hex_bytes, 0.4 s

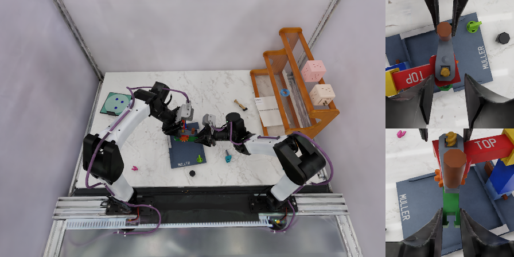R 9 843 435, -96 24 13, 13 0 99, 20. L -61 785 441, 69 71 -11, -11 -5 -99, 36. Camera 953, -1 87 50, 100 1 0

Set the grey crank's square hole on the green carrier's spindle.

800800800800800800FFF8048007FE80280B802925
